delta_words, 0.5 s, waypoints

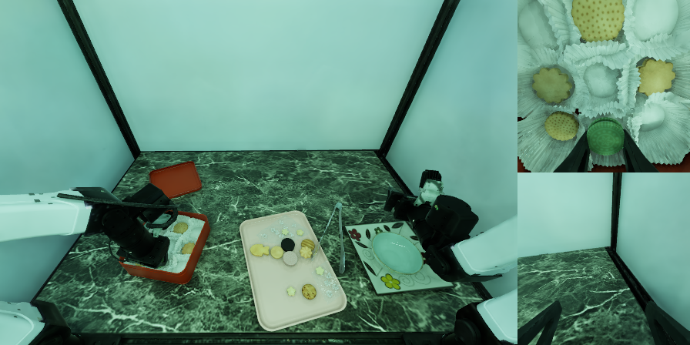R 436 457 438, 24 15 96, 97 2 -25, 94. L -272 540 281, 4 99 13, 97 -1 -23, 37. Camera 580, 0 65 76, 100 1 0

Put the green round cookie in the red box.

R right 0 tipaway 0 L right 0 tipaway 0 open 15
